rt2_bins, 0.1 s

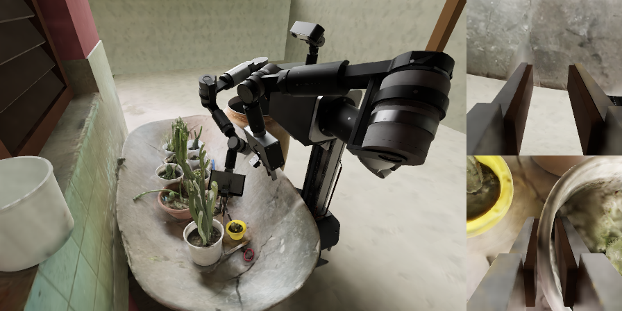R 459 209 82, 39 59 -71, 88 -46 10, 9. L 315 313 320, -31 5 -95, 3 -100 -6, 20. Camera 630 815 791, -28 -78 -56, -94 34 0

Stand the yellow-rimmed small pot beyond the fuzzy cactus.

0 128 128 128 128 128 128 255 128 128 128 128 128 128 186
